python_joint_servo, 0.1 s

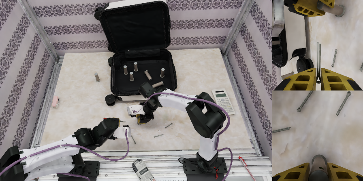R joints 40 106 68 -37 -29 -60, 235 2 53, -14 50 -85, 97 25 -2, 20. L joints -58 53 26 -19 -24 51, 193 108 114, 68 -34 -65, -68 5 -73, 3. Camera -174 -15 977, 54 3 -84, -2 -100 -4
right.servo_j([0.696, 1.850, 1.181, -0.641, -0.500, -1.049])
right.gripper.move(0.020)
left.servo_j([-1.004, 0.929, 0.461, -0.328, -0.423, 0.894])
left.gripper.move(0.003)

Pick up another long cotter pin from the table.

right.servo_j([0.697, 1.851, 1.164, -0.620, -0.487, -1.053])
right.gripper.move(0.052)
left.gripper.move(0.000)
